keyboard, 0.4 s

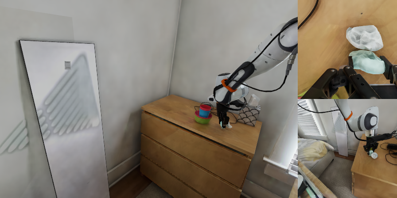R 521 484 864, 23 97 3, -5 4 -100, 48. Camera 516, 2 36 93, 100 -7 0

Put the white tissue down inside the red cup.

> a15 r73 w21 i16 e24 l4 x40
